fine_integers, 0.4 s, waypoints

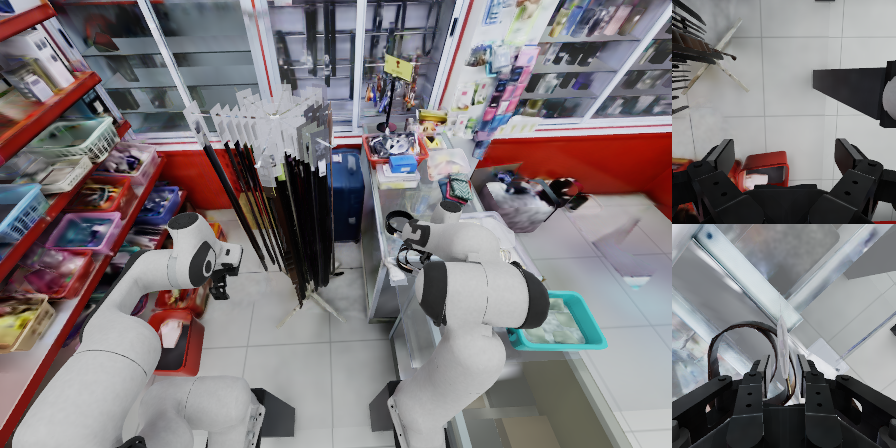R 485 -437 153, -1 0 -100, -72 70 0, 24. L 329 305 314, -3 -1 -100, -100 1 3, 85. Camera -82 -41 1125, 62 -2 -78, -5 -100 -1
48524,-43678,15310,12216,-28880,-10,2388,32933,30458,31355,21934,-22106,-131,8492

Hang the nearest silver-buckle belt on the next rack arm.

46149,-46462,10242,12878,-28610,55,2383,32936,30459,31357,21935,-22106,-130,8495
